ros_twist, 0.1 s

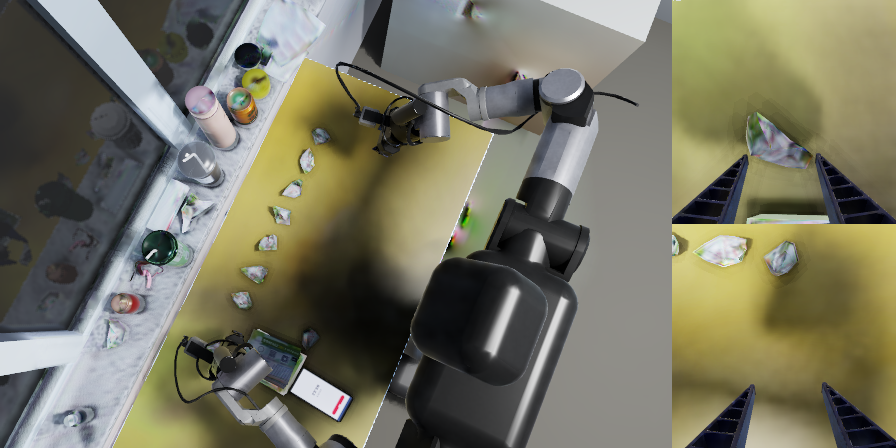R 345 -422 111, 43 6 -90, 15 -99 0, 57. L 493 252 30, 43 -2 -90, -2 -100 1, 59. Camera 253 53 1429, 7 -16 -98, -91 -41 0

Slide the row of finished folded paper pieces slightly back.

right_twist: {linear: {x: 0.000, y: 0.000, z: 0.000}, angular: {x: 0.00, y: 0.00, z: 0.00}}
right_gripper: {position: 0.058}
left_twist: {linear: {x: 0.013, y: -0.002, z: -0.042}, angular: {x: 0.00, y: 0.00, z: 0.00}}
left_gripper: {position: 0.061}
